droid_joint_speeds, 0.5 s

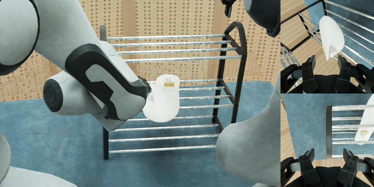R joints -29 -19 11 -116 6 108 124, 486 -377 466, 18 -2 -98, 14 99 1, 62. L joints -27 -20 -11 -155 -147 156 -127, 395 -54 277, 59 -68 -43, 23 65 -73, 48. Camera -424 119 779, 84 -18 -51, -21 -98 0

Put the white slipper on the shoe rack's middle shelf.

[0.00, 0.00, 0.00, 0.00, 0.00, 0.00, 0.00, 0.28, -0.01, -0.04, 0.00, -0.03, 0.00, 0.01, -0.01, 0.43]
